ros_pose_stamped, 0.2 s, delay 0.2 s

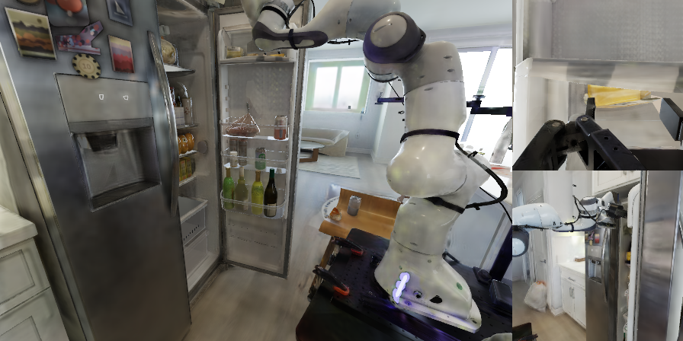R 670 -309 1496, 27 -90 -34, 96 29 -1, 64. Camera 80 633 1254, 55 -78 -30, -81 -58 2
pose: {position: {x: 0.6696, y: -0.3088, z: 1.4959}, orientation: {x: 0.486, y: 0.658, z: -0.346, w: 0.460}}
gripper: {position: 0.0645}

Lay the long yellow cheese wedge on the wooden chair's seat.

pose: {position: {x: 0.6863, y: -0.3500, z: 1.4894}, orientation: {x: 0.511, y: 0.638, z: -0.360, w: 0.449}}
gripper: {position: 0.0775}
